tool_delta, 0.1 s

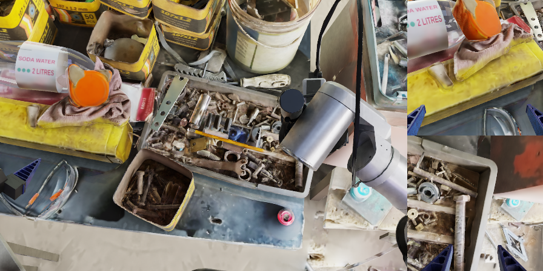R 230 836 298, 19 93 32, 98 -18 -7, 47. L -365 775 259, 41 58 70, 86 1 -52, 103. Camera 949, 0 94 35, 100 0 0

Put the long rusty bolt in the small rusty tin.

R504488504495489501494
